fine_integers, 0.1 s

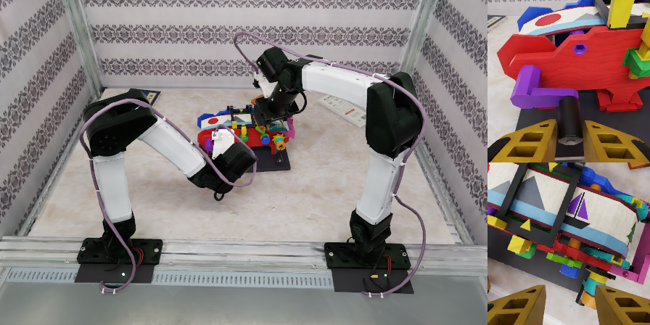R 326 -64 174, 44 23 -87, 46 -89 0, 34. L 274 66 82, 93 7 -37, 6 -100 -5, 16. Camera -534 -14 820, 73 2 -69, 2 -100 0
32567,-6350,17385,-28410,-6977,-7538,3448,27403,6610,8190,-25346,-283,-17216,1579

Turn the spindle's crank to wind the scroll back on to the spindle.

32567,-6352,17391,-28398,-7005,-7558,3440,27917,7198,9771,-25016,-1578,-17791,1049
